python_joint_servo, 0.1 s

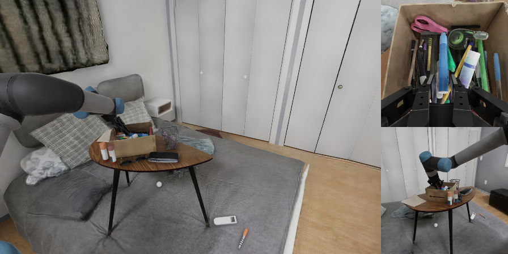R joints -172 -41 64 -122 -122 74, 805 121 95, 20 -51 -84, -93 -37 0, 25. Camera -145 -395 572, 90 14 -41, 14 -99 -2
arm.servo_j([-2.997, -0.708, 1.110, -2.126, -2.126, 1.292])
arm.gripper.move(0.025)

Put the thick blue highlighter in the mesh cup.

arm.servo_j([-3.001, -0.704, 1.114, -2.133, -2.124, 1.291])
